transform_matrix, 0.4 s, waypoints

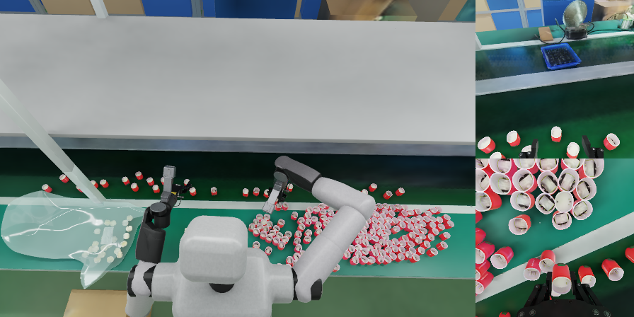R 431 -214 78, 0 0 -100, 47 88 0, 26. L 471 226 151, 83 -10 -55, -14 -99 -2, 70. Camera -153 -34 1297, 55 0 -83, 2 -100 1
right matrix: -0.882 0.470 -0.004 0.431 0.470 0.883 0.001 -0.214 0.004 -0.001 -1.000 0.078; gripper: 0.026
left matrix: 0.542 -0.138 0.829 0.471 -0.092 -0.990 -0.105 0.226 0.835 -0.019 -0.549 0.151; gripper: 0.070

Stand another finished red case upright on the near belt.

right matrix: -0.881 0.474 0.001 0.494 0.474 0.881 -0.001 -0.219 -0.001 -0.001 -1.000 0.075; gripper: 0.017
